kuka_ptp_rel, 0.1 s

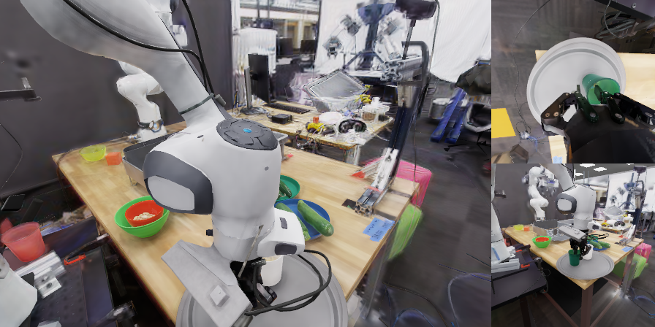R joints -12 20 -22 -139 27 150 -68, 379 -261 70, -2 12 -99, -17 98 12, 40. Camera 235 -518 497, 51 74 -44, 81 -59 -5

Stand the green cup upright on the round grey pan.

; hold
